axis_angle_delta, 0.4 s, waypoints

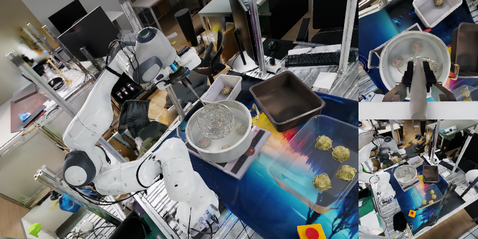R 291 192 454, 31 21 -93, 87 -46 19, 12. Camera -93 -518 1006, 26 70 -66, 69 -62 -38

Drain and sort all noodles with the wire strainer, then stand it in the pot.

position: 0.1 0.0 -1.2; rotation: -0.25 -0.97 0.03 0.2; gripper: 0.0
